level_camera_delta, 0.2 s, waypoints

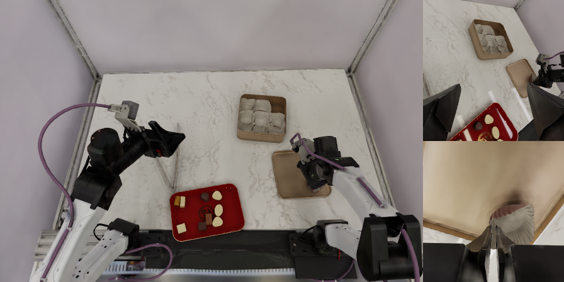R 308 930 360, -9 93 35, 89 -8 44, 6. L -141 666 403, 59 20 78, 74 -53 -42, 87. Camera 969, -3 87 49, 100 3 0

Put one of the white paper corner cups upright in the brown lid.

R500503499498499500513 L500500500
